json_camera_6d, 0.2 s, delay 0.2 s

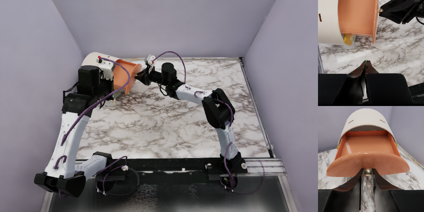R -114 -165 936, -92 -33 20, 39 -80 46, 19. L -209 -72 778, 19 -39 90, 97 21 -12, 2. Camera 954, 0 -50 -87
{"right": {"position": [-0.114, -0.165, 0.936], "rotation": [-0.006, -0.498, -0.867, 0.389, -0.800, 0.457], "gripper": 0.019}, "left": {"position": [-0.209, -0.072, 0.778], "rotation": [0.140, -0.897, -0.419, 0.971, 0.206, -0.119], "gripper": 0.002}}

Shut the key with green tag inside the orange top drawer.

{"right": {"position": [-0.110, -0.162, 0.934], "rotation": [-0.023, -0.511, -0.859, 0.375, -0.801, 0.467], "gripper": 0.012}, "left": {"position": [-0.209, -0.072, 0.778], "rotation": [0.140, -0.898, -0.418, 0.971, 0.206, -0.119], "gripper": 0.000}}
